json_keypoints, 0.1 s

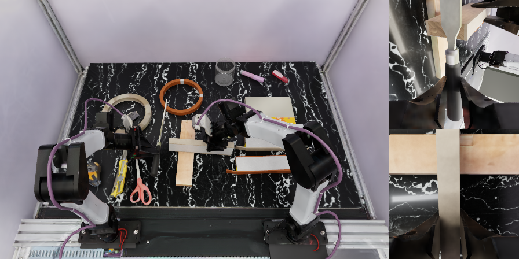R 300 -25 54, 2 70 -72, 100 -4 -1, 22. L 258 168 92, 21 -87 -46, -1 -47 88, 19. Camera -174 7 949, 52 2 -85, 1 -100 -2
{"right": {"points": [297.9, -109.0, 140.3, 279.0, -24.5, 54.6, 320.9, -26.1, 54.1]}, "left": {"points": [233.0, 271.5, 147.1, 257.5, 158.5, 109.7, 258.1, 176.9, 74.9]}}

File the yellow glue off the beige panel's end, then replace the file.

{"right": {"points": [298.0, -108.9, 140.4, 290.1, -24.8, 54.6, 310.1, -25.5, 54.3]}, "left": {"points": [232.9, 272.3, 147.8, 256.7, 163.1, 103.0, 256.8, 172.2, 85.3]}}
